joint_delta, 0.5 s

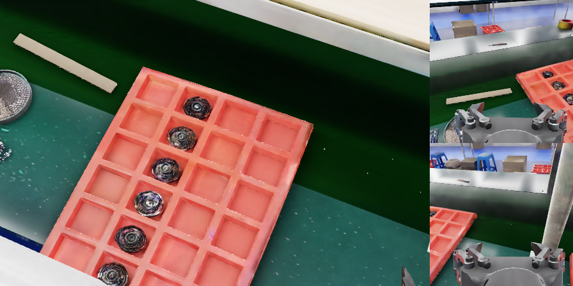R joints 84 -73 -90 119 6 -38 -72, 326 -428 215, 76 30 -58, 33 -94 -6, 88. L joints 114 -64 -69 -131 -24 28 35, 312 313 205, 77 -33 -54, -37 -93 3, 89. Camera 38 -222 984, 41 17 -90, 39 -92 0

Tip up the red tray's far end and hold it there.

R336672334547935460996487 L429623593627487401550500
